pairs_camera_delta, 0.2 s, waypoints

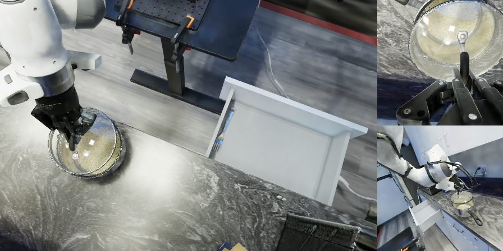R -263 26 634, -7 63 78, 98 17 -4, 13. Camera 823, 0 -24 -97

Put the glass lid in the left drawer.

position x=+23 y=-5 z=+4 rotation rx=+0.0 ry=+0.2 rz=+0.9 grip=-13
